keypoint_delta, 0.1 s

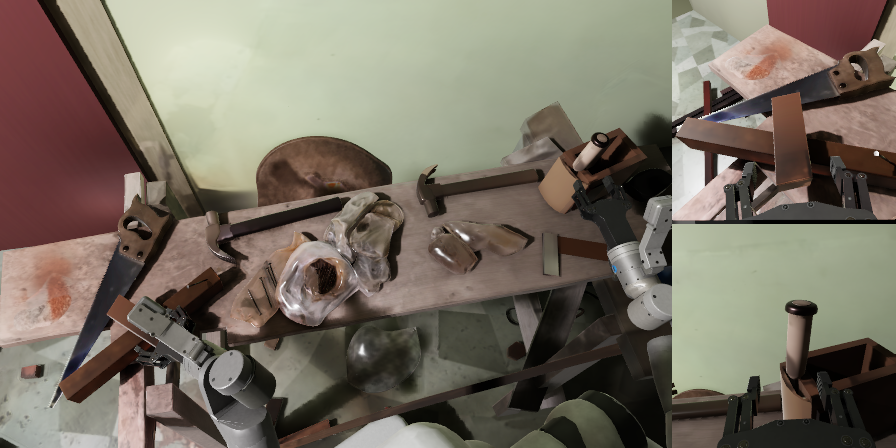R 502 827 526, -16 2 99, 99 2 16, 54. L -314 861 245, -72 54 44, 52 0 85, 71. Camera 989, 0 88 47, 100 0 0

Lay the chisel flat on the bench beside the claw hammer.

R510508514490465494498462500 L500500500502500504498500496
